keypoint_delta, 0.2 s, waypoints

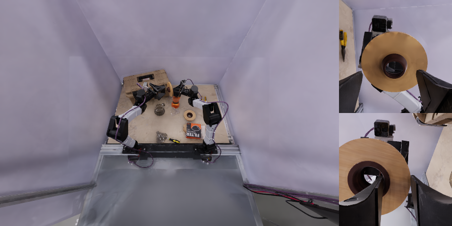R 22 700 596, -95 -11 31, -6 98 17, 39. L -42 665 573, 71 -1 71, 3 -100 -5, 78. Camera 961, 1 88 48, 100 -1 0

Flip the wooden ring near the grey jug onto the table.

R500500500498537506502461493 L520498502503504498502495499
